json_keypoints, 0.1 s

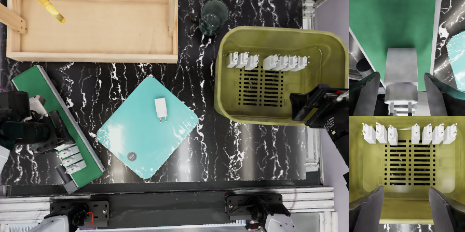R 360 -334 274, 77 -4 -63, -6 -100 0, 56. L 243 330 87, -8 -3 -100, 40 -91 -1, 56. Camera 313 0 741, 1 -4 -100, -2 -100 4
{"right": {"points": [266.7, -328.7, 350.2, 361.7, -295.8, 274.5, 357.5, -371.7, 274.3]}, "left": {"points": [252.2, 333.3, 206.8, 258.4, 295.4, 86.9, 227.6, 365.0, 87.4]}}

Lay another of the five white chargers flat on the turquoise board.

{"right": {"points": [266.8, -328.7, 350.1, 361.8, -295.9, 274.4, 357.6, -371.7, 274.3]}, "left": {"points": [252.2, 333.3, 206.7, 252.5, 308.8, 86.9, 233.5, 351.5, 87.3]}}
